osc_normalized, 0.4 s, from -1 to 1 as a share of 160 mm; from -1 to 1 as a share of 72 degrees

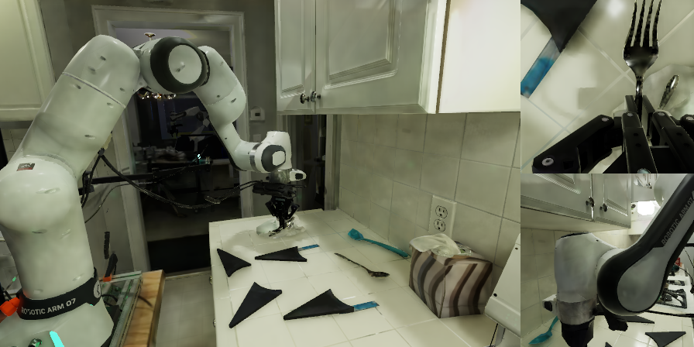R 560 323 57, 3 0 -100, -70 71 -2, 10. Camera 282 -526 462, 22 95 -23, 97 -24 -4

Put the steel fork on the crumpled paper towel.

[0.016, 0.372, -0.083, 0.000, -0.006, -0.142, 1.00]
